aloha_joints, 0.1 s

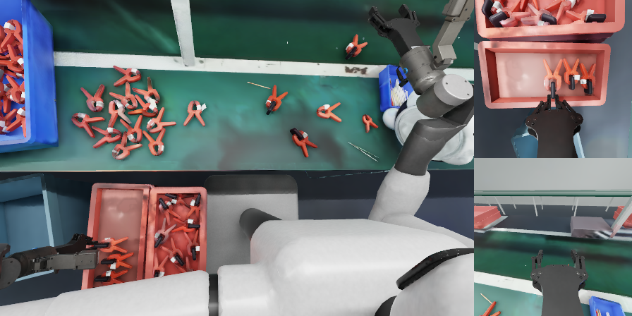R joints 12 9 3 -116 7 52 9, 570 -232 226, 95 14 -27, 14 -99 0, 72. L joints -45 97 132 -69 7 -48 -1, -21 564 -108, -1 -35 -94, -100 4 0, 10. Camera 150 195 718, 13 -10 -99, -2 -99 10
[-0.790, 1.698, 2.296, -1.203, 0.125, -0.830, -0.025, 0.14, 0.201, 0.149, 0.046, -2.016, 0.118, 0.903, 0.165, 1.00]

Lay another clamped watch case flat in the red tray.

[-0.780, 1.674, 2.322, -1.177, 0.126, -0.836, 0.012, 0.00, 0.201, 0.149, 0.046, -2.016, 0.118, 0.903, 0.165, 1.00]
